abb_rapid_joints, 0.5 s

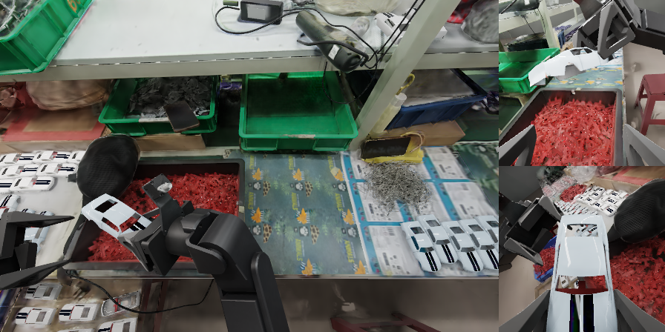R joints -55 19 26 -67 -89 27 71, 576 -68 278, 19 94 -28, 82 -31 -48, 51. L joints 55 -26 -34 67 54 -57 -25, 561 66 268, 27 -95 -13, -95 -25 -17, 72. Camera 484 -276 634, 52 3 -85, 0 -100 -4
T_ROB_R: MoveAbsJ [-55.3,19.1,26.3,-67.0,-89.1,27.1,70.7], vmax, fine, tool0;
T_ROB_R: g_MoveTo 51.0;
T_ROB_L: MoveAbsJ [55.5,-26.0,-34.4,67.3,54.1,-57.3,-25.0], vmax, fine, tool0;
T_ROB_L: g_MoveTo 71.8;

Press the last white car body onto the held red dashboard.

T_ROB_R: MoveAbsJ [-59.9,18.9,29.7,-58.5,-81.3,50.6,69.5], vmax, fine, tool0;
T_ROB_R: g_MoveTo 37.9;
T_ROB_L: MoveAbsJ [66.4,-26.3,-43.4,60.8,61.3,-64.0,-37.6], vmax, fine, tool0;
T_ROB_L: g_MoveTo 73.7;
